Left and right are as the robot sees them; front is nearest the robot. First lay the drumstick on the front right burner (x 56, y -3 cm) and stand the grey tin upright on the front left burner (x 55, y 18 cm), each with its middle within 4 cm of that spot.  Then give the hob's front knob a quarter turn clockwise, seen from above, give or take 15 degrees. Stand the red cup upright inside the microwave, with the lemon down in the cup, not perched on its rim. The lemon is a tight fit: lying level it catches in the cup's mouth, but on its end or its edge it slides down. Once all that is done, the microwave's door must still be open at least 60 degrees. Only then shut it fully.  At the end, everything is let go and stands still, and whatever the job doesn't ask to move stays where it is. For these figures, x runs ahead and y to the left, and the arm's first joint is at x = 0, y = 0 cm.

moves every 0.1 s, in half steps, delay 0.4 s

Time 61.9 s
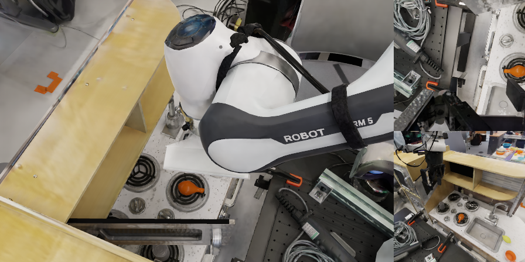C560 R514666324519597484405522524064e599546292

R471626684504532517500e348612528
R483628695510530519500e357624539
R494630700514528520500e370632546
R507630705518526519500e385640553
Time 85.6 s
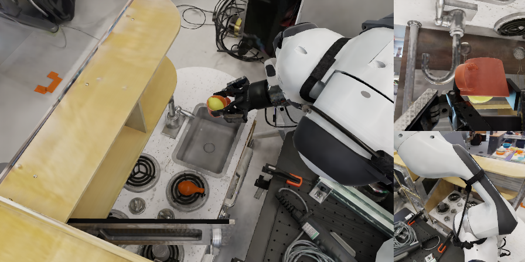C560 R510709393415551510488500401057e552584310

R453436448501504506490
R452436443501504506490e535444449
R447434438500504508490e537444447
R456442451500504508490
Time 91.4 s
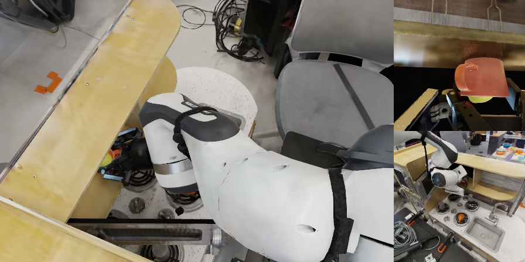C560 R440692344413548512486500401057e548583271

R494488499500500502514
R494486501500500502505
R494486501
R493486503
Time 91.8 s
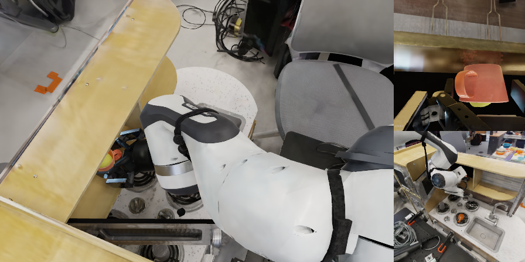C560 R442694344414550513485500401078e548583271

R496486501
R498490501
R500492500
R500496498
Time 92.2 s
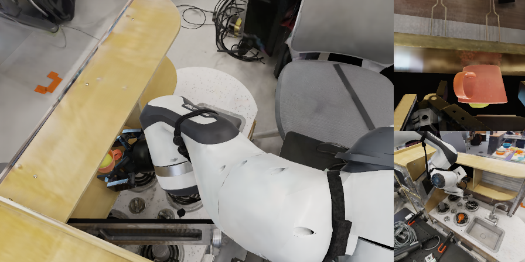C560 R441694343414550512485500401088e548583270

hold
R526490496
R549480493
R575468487
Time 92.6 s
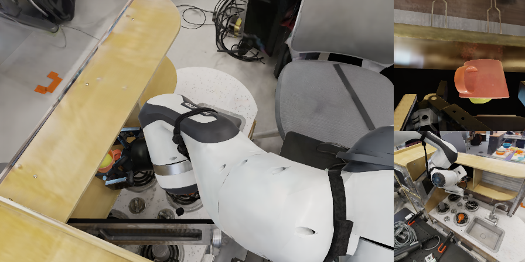C560 R441693344414549513485499401088e548583270

R591458480
R600452476
R580458476501494502500
R583446468501484502460
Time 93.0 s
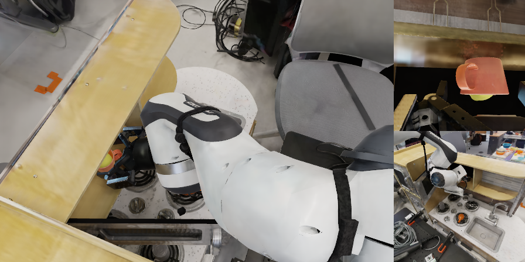C560 R443692344414549513484499401088e550581270

R587432461502476500460
R584420456502462499460
R577410452501450496460
R566404448501444496460
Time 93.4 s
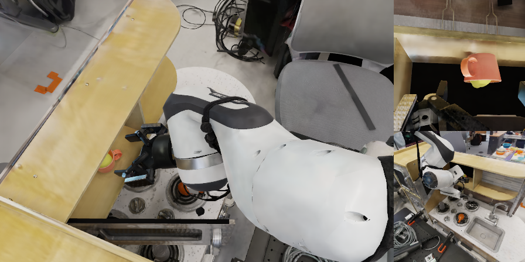C560 R454687343415551515483500402086e557572269

R560402446499442498460e619416569
R554404443497442497460
R553408439495442495464
R552412436496442493474
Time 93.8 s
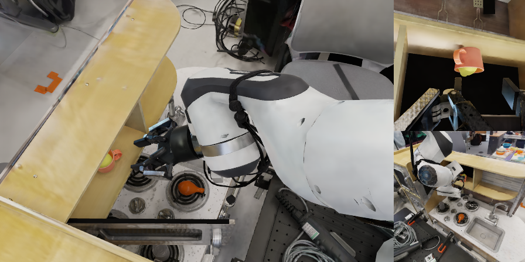C560 R465678339417556502499503400050e568561273

R550414434496442493484
R552418428493442494494
R553422424493442494500
R552434420495468485500
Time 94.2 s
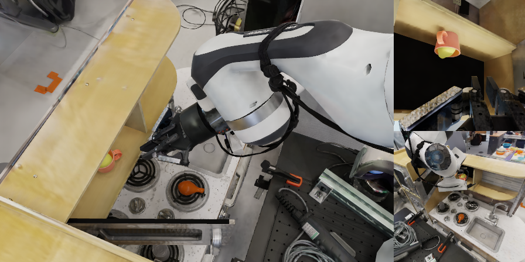C560 R472666334423561480528504404011e583551282

R550446419499492477500
R545454414502514472500
R542458407505526470500
R545468412507534469500
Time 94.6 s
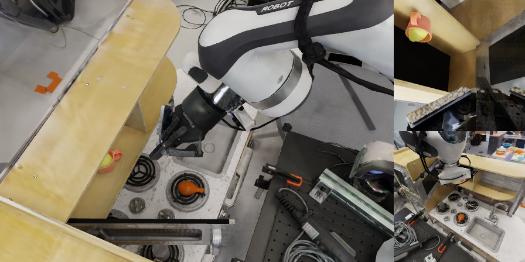C560 R479656326436566461553502415000e598546292

R548482419508538467500
R550498425511540463500
R553508430512540460500
R552516434512542458500
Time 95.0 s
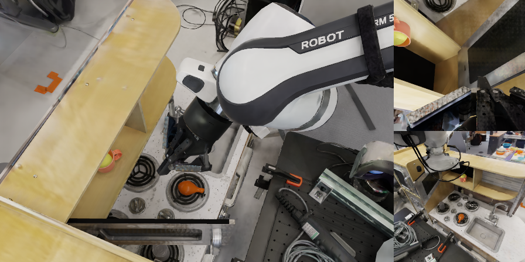C560 R484649315446577466549496413000e614545299

R554518437512542456500
R556522437511542453500
R557522439511544451500
R553542451508538457500
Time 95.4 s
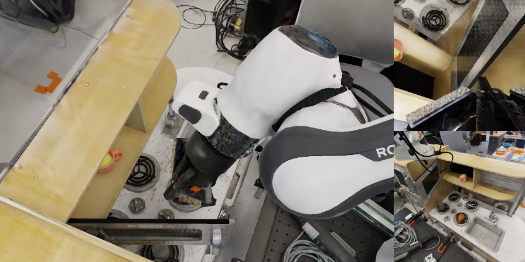C560 R488645302454587480532496405000e623544294

R544556461509532463500
R536562480505524470500
R526570496504516476500
R519574508502510482500
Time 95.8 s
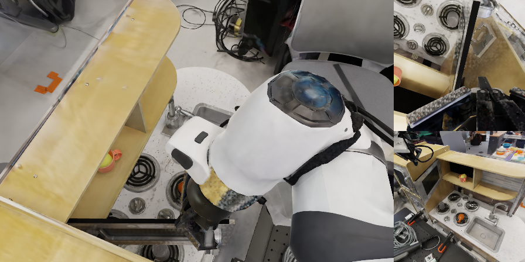C560 R494646290468594493513497401000e625544286

R515574514502508484500
R513568513503506486500
R509562512502506490500
R510556511502504490500
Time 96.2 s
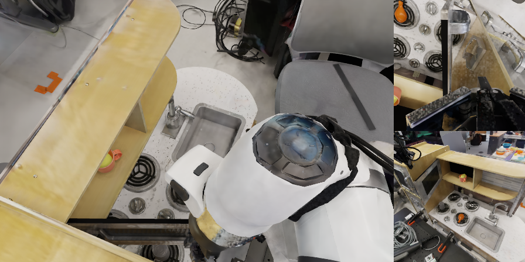C560 R497650284476597498504498400000e623543284

R510552511502504492500
R510550509502504492500
R510550509502504492500
R512546509502504490500
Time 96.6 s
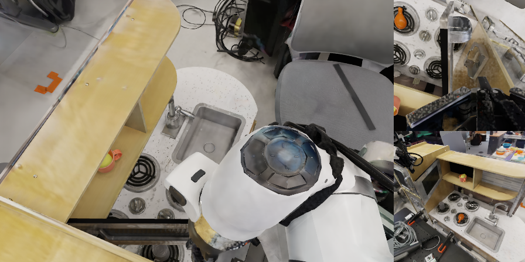C560 R498656284478598498502499400000e619543284

R512542511502504490500
R510536511502504490500
R510532511502504492500
R510530511502504492500
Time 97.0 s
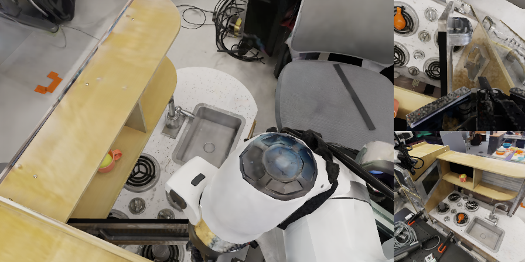C560 R498659284478598498503499400000e617543284

R510530509502504492500
R510528509502504492500
R507520506501504494500
R503510503
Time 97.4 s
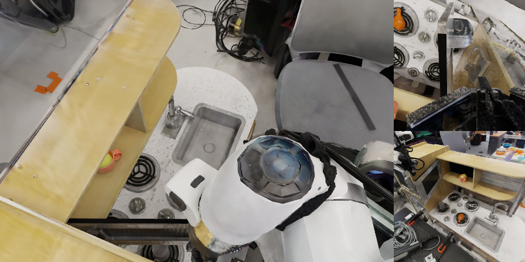C560 R498660284479598498503499400000e616543284

hold
R498494500
R498494500
R498494500
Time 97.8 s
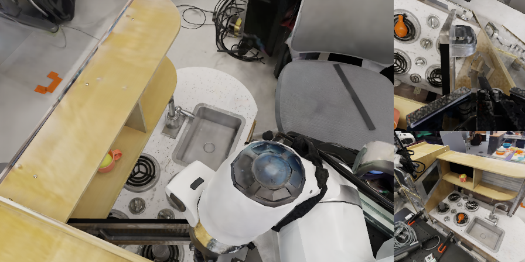C560 R499664286482598500501500400000e614543283

R498494500
R500494500
R500496500
hold
hold
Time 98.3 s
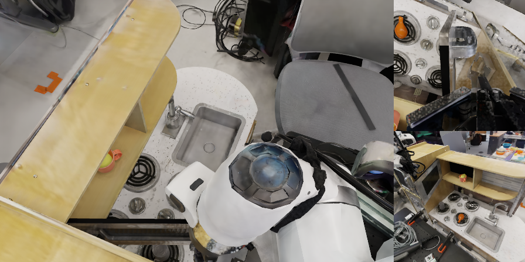C560 R499664286482598500500500400000e614543283

hold
R505498530498502500500
R509498560500504502500
R510498578
R507498594499506506500
R504498597500510508500
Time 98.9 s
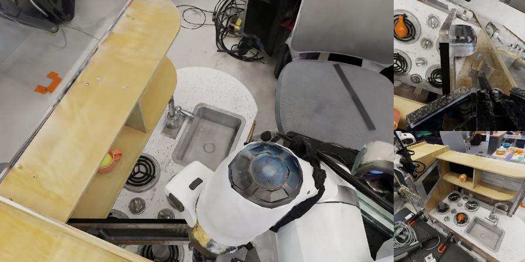C560 R499664286482598500500500400000e614543283

R503498575500508508500
R497500575500510510500
R492502578500510510500
R493504566500508510500
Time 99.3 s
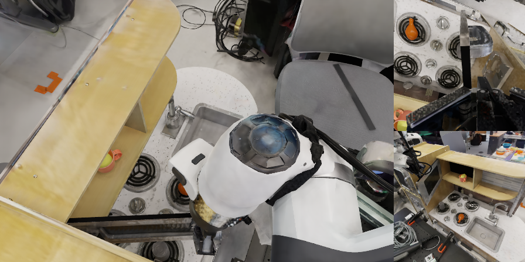C560 R499664296481598501495500400000e614543285

R487508575502510509500
R477510581502512511500
R475512570502508509500
R465514578502510509500
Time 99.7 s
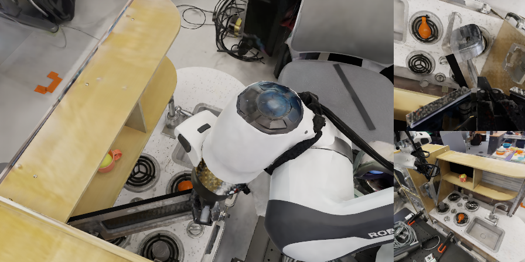C560 R499662308478597502488499401000e614543286

R456514582502512509500
R456512572501510506500
R449514576501512506500
R441514579500512508500
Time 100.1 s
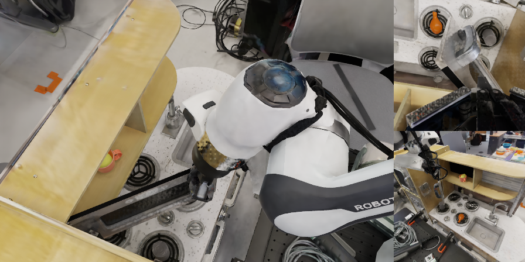C560 R497662318474596505481499402000e613543287

R445514569500512508500
R436514571502512509500
R429514574502514509500
R435514565500512508500
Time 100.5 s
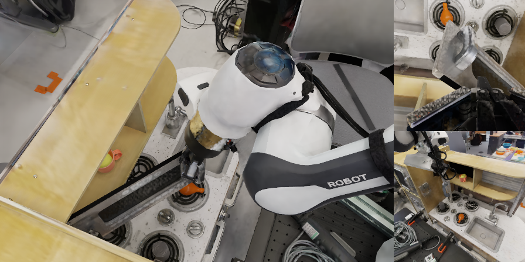C560 R493662328471595508475500403000e607544289

R427514565500514508500
R426516561502514509500
R427516557502514509500
R442516544501512506500
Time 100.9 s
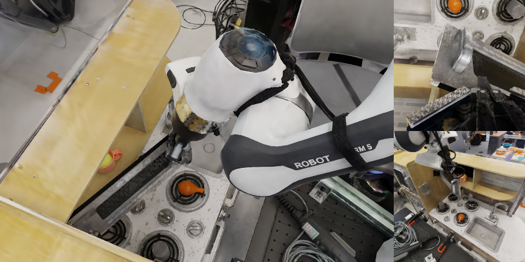C560 R486662338468594511469500405000e600546291

R447516535501510506500
R452514530501510506500
R455512526501508506500
R458512523501508504500
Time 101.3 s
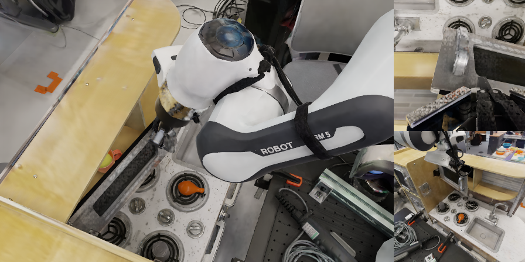C560 R478662345466593514463500407000e592548293

R462512520501506504500
R465512518501506504500
R467514517499506504500
R468512515499506504500
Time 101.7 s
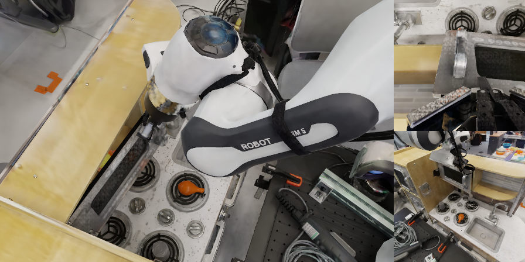C560 R473662349465593516460500409000e588550294

R470512515499506504500
R475512511
R480514508
R485514505
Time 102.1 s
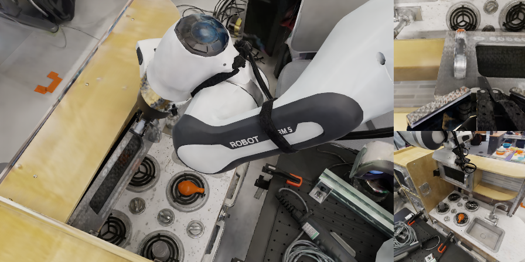C560 R470662351465592517458500409000e585551294

R487514503
R489512502
R489512502
R489510502
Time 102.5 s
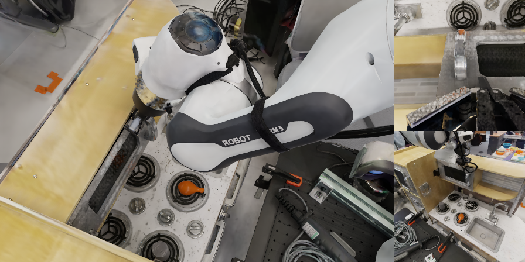C560 R468662352465592517456500410000e583552295

R491508502
R495504503
R495500505
R495496505
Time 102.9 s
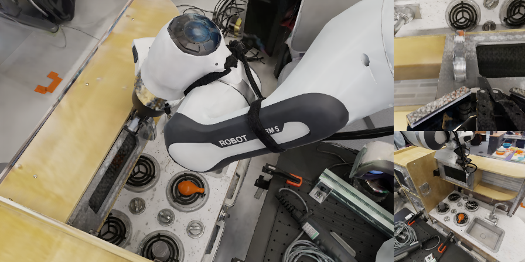C560 R467663352464592517455499411000e582552295

R495496505
R495496505
R495496503
R495496503
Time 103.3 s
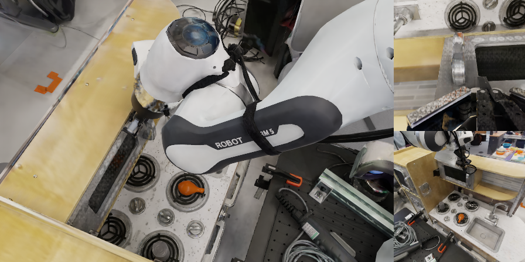C560 R467664352465592517455499411000e581553294

R495496503
R495496503
R495496503
R518488492
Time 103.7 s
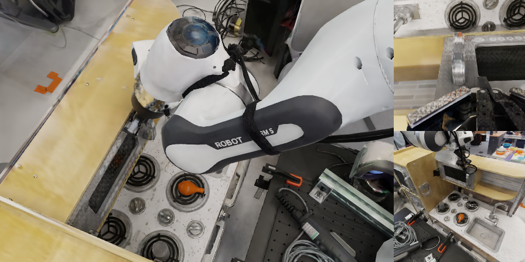C560 R467664352464592517456499410000e581553294

R541478481
R576450464501500502540
R611422448500500502540
R637396433498500500540
R624418435495500497540
R634414429493500494540
R609448439492502492540
R588476451494502490540
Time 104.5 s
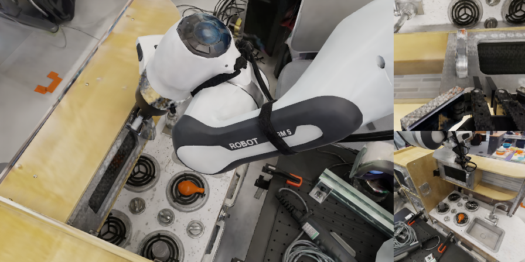C560 R470658352462590520456501410016e587550293

R568498463494502490538
R554514470496502491529
R547518474496502489520
R545518476498502489511
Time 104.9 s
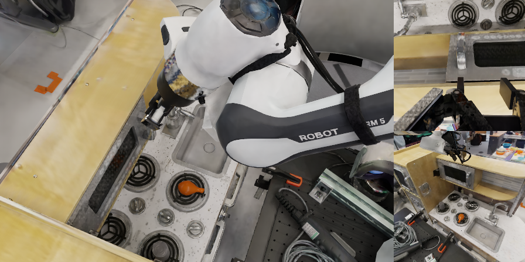C560 R480644347460590519456499410054e604545292

R538510478497500493500
R528500484
R519496490
R509496496
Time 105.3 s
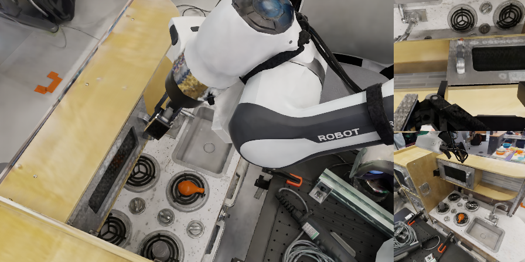C560 R483644345461590518456499410087e609544291

R500498500
R495502503
R493502504
R493504504
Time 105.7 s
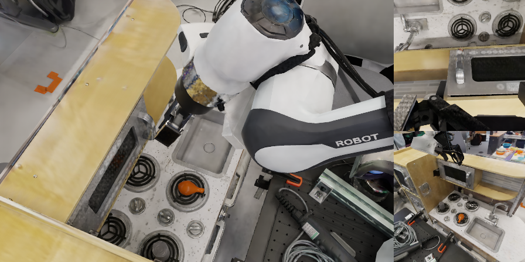C560 R488645342463591517456499410088e612544291

R493504504
R493504504
R492504506
R494502507
R494502507
R492500506
R495498505
R495498505
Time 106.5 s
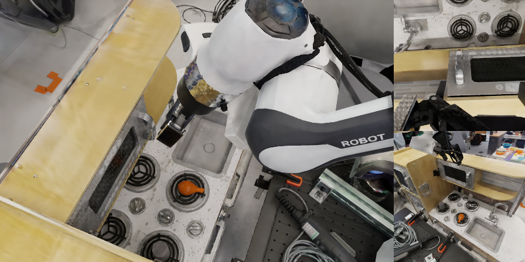C560 R488645342463591517456499410088e613544291

hold
hold
hold
hold
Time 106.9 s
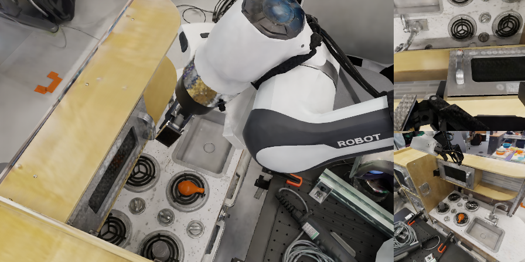C560 R488645342464592517456499410088e612544291

hold
hold
hold
hold
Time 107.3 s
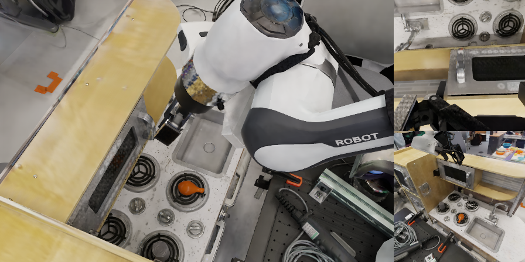C560 R487645343464591517456499410088e612544291

hold
hold
hold
hold
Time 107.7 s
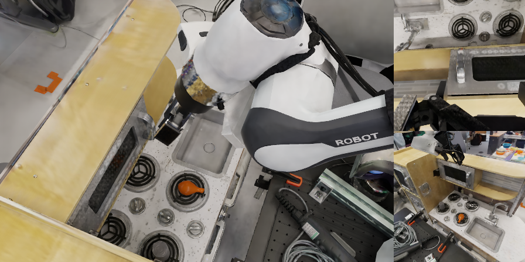C560 R487645343464591517456499410088e612544291

hold
hold
hold
hold
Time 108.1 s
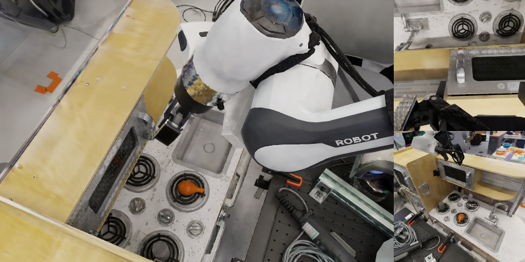C560 R487645343464591517456499410088e612544291

done
